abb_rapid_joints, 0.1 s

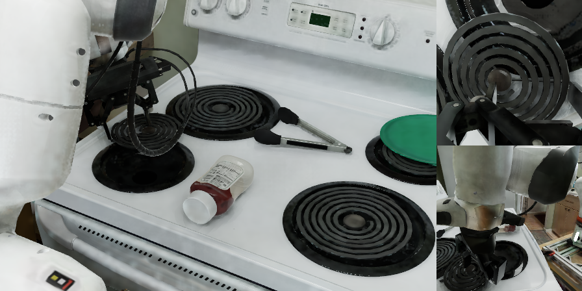R joints 74 26 28 -107 -33 132 0, 649 77 13, 11 -17 -98, -49 85 -20, 80. Camera -429 -316 687, 83 16 -53, 19 -98 0
MoveAbsJ [74.3,26.5,27.7,-107.1,-33.0,132.4,0.2], vmax, fine, tool0;
g_MoveTo 80.0;

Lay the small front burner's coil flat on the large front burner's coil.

MoveAbsJ [75.2,26.3,27.4,-108.1,-34.0,132.5,1.6], vmax, fine, tool0;
g_MoveTo 79.9;
